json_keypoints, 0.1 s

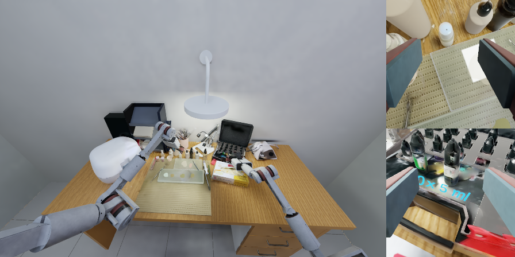R 724 -261 79, 86 3 -50, 4 -100 1, 57. L 756 104 101, 39 -17 -90, -39 -92 0, 50. Base. Camera 110 0 734, 82 0 -57, -1 -100 -1
{"right": {"points": [620.5, -264.2, 139.2, 722.9, -222.4, 78.6, 725.6, -299.7, 79.3]}, "left": {"points": [708.7, 124.7, 209.7, 741.9, 72.0, 101.4, 769.4, 136.2, 101.1]}, "base": [0.0, 0.0, 0.000]}

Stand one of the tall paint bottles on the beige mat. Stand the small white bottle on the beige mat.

{"right": {"points": [624.1, -264.7, 134.7, 726.7, -228.5, 74.2, 729.1, -294.6, 74.8]}, "left": {"points": [713.6, 126.5, 206.9, 749.1, 80.1, 98.0, 772.2, 134.4, 98.4]}, "base": [-0.2, 0.2, 0.001]}
